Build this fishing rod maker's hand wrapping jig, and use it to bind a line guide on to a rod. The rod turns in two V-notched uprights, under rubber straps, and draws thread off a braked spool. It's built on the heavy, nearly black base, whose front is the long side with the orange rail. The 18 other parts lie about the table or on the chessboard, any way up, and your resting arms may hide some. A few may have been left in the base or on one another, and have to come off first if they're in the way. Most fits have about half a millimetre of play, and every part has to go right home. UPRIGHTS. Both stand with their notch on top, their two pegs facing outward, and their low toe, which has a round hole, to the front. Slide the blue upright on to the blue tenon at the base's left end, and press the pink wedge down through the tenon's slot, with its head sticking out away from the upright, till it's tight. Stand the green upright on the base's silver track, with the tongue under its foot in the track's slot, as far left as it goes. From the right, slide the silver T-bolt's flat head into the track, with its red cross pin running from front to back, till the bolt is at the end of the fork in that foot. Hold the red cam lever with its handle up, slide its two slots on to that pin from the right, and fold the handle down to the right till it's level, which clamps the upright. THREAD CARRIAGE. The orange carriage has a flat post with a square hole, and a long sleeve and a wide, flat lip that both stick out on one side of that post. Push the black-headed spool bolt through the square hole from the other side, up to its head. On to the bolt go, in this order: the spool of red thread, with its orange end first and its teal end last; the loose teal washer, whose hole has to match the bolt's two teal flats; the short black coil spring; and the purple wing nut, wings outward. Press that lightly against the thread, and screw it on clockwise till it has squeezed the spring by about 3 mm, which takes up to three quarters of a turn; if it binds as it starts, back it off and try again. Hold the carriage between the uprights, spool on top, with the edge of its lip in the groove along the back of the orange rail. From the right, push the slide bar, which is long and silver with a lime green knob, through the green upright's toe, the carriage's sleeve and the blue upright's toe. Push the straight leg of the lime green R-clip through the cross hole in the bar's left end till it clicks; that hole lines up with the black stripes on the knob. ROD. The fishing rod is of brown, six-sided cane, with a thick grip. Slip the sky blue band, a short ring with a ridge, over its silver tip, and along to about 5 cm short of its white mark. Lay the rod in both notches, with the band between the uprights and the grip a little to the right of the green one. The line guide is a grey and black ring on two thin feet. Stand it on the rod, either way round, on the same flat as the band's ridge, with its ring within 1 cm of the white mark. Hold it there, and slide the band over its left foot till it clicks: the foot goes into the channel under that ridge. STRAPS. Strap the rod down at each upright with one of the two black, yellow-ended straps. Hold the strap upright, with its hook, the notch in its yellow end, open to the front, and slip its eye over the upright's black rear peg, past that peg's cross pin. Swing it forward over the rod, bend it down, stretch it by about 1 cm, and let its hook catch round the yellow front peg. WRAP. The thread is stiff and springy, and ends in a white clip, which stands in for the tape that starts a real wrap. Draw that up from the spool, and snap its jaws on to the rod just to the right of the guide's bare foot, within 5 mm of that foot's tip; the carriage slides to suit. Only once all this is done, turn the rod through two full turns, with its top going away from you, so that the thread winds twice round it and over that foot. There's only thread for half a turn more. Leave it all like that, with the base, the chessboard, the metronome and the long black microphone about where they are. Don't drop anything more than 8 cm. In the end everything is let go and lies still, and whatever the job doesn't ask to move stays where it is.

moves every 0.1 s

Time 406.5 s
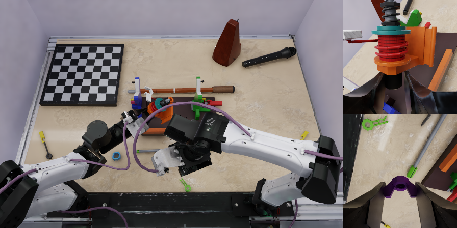C561 R517706322477597503460488591044 L485696357580500560553545428025

R488441524493505515490
R485444528493503515490
R482447531492501515490
R479452536492501516490
